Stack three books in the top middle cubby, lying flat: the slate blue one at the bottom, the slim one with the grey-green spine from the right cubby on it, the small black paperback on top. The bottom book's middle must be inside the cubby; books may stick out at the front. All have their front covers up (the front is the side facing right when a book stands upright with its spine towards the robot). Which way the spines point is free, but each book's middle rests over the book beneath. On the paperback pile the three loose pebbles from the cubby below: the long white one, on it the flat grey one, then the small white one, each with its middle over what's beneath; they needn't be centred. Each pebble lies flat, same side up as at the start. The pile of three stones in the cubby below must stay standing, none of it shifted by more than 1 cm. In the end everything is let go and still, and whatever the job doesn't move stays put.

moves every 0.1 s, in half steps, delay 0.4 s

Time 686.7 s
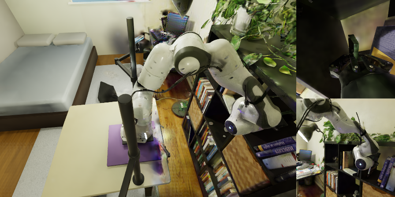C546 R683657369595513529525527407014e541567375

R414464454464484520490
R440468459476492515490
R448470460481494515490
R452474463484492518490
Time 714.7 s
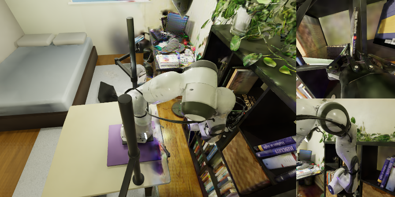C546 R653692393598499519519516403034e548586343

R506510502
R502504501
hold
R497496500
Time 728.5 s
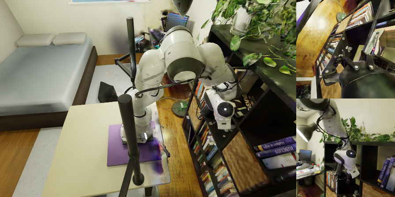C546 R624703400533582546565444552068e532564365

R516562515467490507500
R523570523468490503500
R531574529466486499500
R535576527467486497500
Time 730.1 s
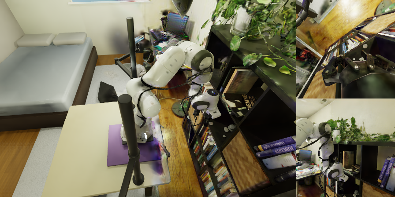C546 R623751418518598497545494589068e557593414

R589554528492476471500
R600556531493472470500
R589544525494474472500
R593544526495474474500
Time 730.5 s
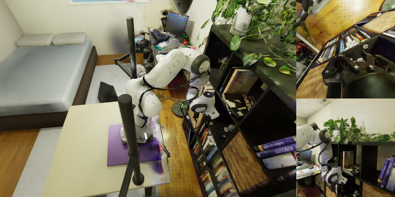C546 R628761421526596493538496593068e559605422

R602544528498472473500
R612544531499470472500
R599532526501474476500e517588488
R603530524500476477500
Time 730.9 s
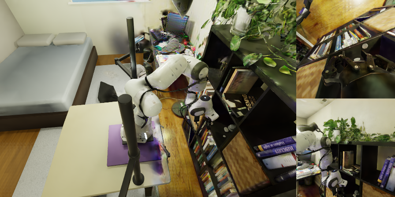C546 R636770424536593493529496596068e562618425

R608526520501478478500
R617524525501478478500
R599516528503482480500
R597510524499486484500
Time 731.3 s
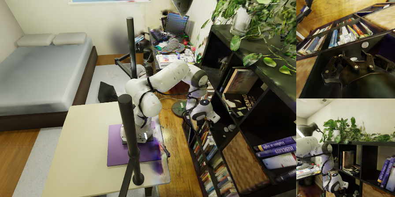C546 R646777426545589497517495598068e564630424

R590504521495486491500
R587500521492488494500
R581494522492488494500
R574492522492488494500
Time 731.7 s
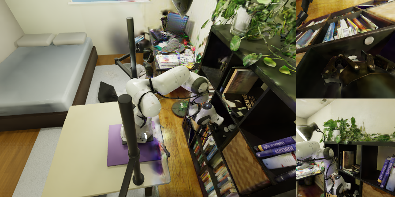C546 R657781426550586500510494599068e566640420

R564494519492488494500
R555494517494488495500
R547494518495488494500
R544496519495490494500
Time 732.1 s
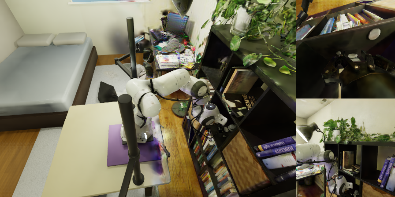C546 R666783426551586498509497600068e566646419

R542498517495490494500
R542500517496490495500
R539498518498490493500
R535494517498490493500
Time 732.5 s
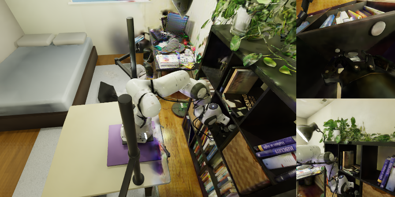C546 R670784426550586497508498600068e566649418

R532492517498490493500
R527488518496490495500
R525486519496490495500
R525486519496490495500
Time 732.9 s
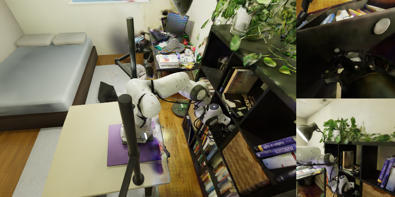C546 R672785426550586497507499600068e566652417

R524486518496492495500
R522488514498494496500
R514494508
R506498505
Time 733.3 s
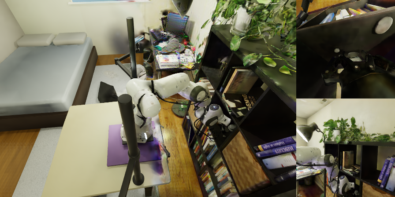C546 R673786426551586497507499600068e566654416

hold
hold
hold
hold
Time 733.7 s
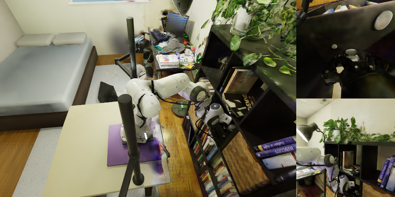C546 R676784428552585498503501600068e566654416

hold
hold
R508500499
R518502496
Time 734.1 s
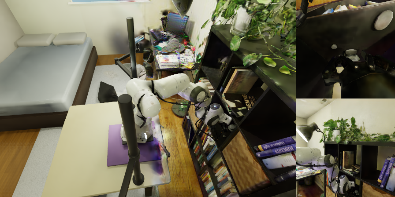C546 R676784428552585498503500600068e566655416

R524506495
R525512497
R520514497
R517516501
R516518502
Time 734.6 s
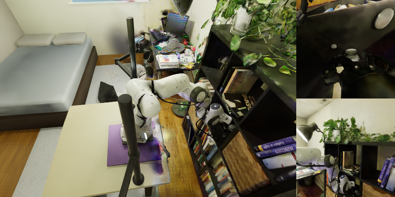C546 R677784428552585498504500600068e566656415

R513516503
R512514501
R512512501
R508512499
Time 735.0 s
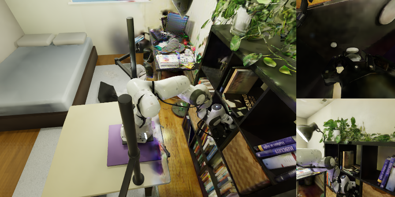C546 R680785428552585498504500600068e566658413

R507510500
R504508501
R503506500
R503504500
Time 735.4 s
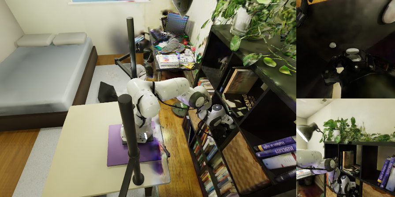C546 R681787428552585498504500600068e565662412

hold
hold
hold
hold
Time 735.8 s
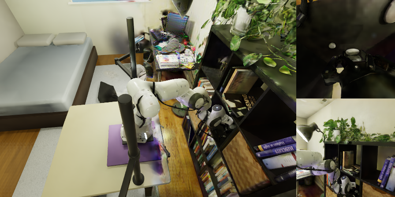C546 R681788428553585498503500600068e565664411

hold
hold
hold
hold
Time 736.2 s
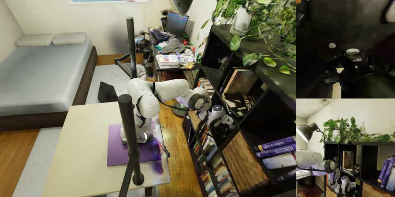C546 R682788428553585498504500600068e565664410

R500500500500500500460
R500500500500500500460
R500500500500500500460
R500500500500500500460
R500500500500500500460
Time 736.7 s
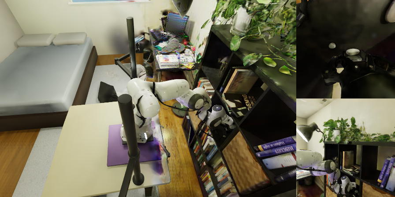C546 R682788428553585498504500600067e565665410

R500500500500500500460
hold
hold
hold
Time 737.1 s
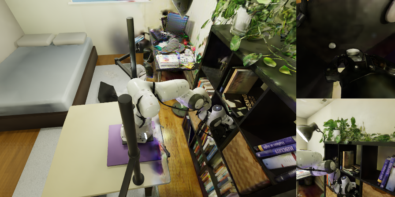C546 R682788428552585498504500600053e565665410

hold
R490498500
R482496501
R469488501
R456482501
R430472506500498500490
R407462512502498501490
R391452517503496502490
R402454516504498505490
R382434505503504512490
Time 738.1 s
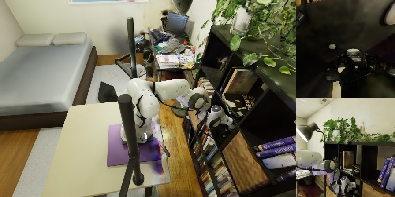C546 R680788428554584499502499600053e565663412

R364416496502508517490
R349392487501510521490
R373404488501508518490
R365392485501510521490
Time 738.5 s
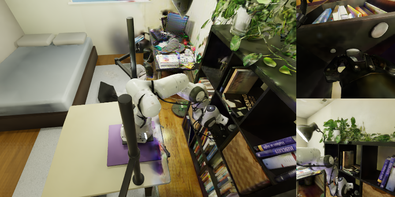C546 R671786430556583502500498600053e565654417

R363380481502508524490
R385404485501506518490
R378390485501502521490
R375378485501498521490
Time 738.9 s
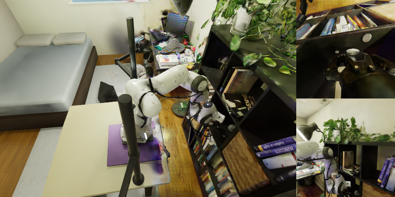C546 R658777429551586500504497600053e565637422

R393400488501496518490
R389384488501494521490
R385370485501488521490
R403394488502488517490
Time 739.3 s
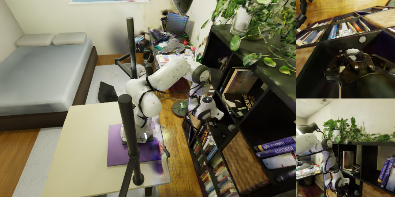C546 R648765426545589499508497600053e564619422

R397378486504484518490
R394366484504480518490
R409390488502482514490
R404374484502480514490
